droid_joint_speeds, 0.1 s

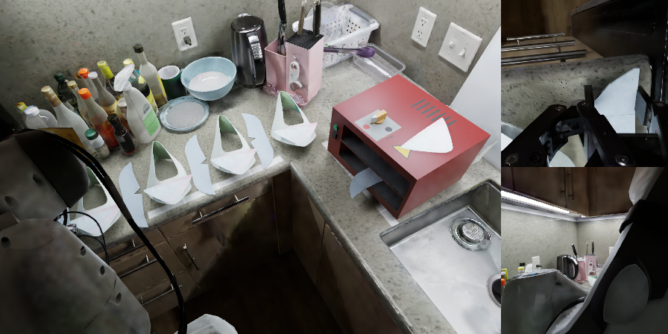R joints 43 28 10 -121 9 152 20, 329 487 23, -11 13 -99, -41 90 17, 43. Camera -11 -174 862, 60 13 -79, 8 -99 -10

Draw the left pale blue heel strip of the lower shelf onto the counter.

[-0.01, 0.00, 0.01, 0.01, 0.01, -0.01, -0.02, 0.89]
